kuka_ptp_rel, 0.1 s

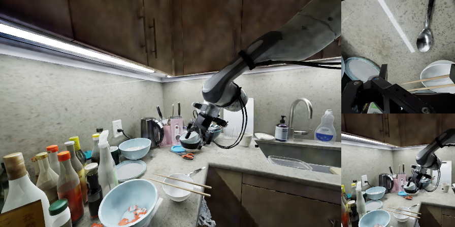R joints -50 21 47 -120 15 150 -107, 649 -8 326, 31 34 -89, -95 9 -29, 88. Camera 261 405 571, 79 -59 -15, -60 -80 -5

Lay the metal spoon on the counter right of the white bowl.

END
